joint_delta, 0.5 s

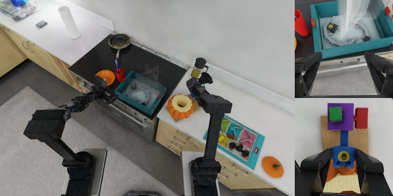R joints 2 38 -3 -31 47 84, 512 -344 141, 21 -37 -90, -88 -48 -1, 38. L joints 2 6 40 -92 34 123, 427 208 250, 61 -51 -60, -64 -77 0, 78. Camera -99 -23 1082, 51 2 -86, 5 -100 1

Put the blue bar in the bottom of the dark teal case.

R571457568496507574462 L500500500500500500501
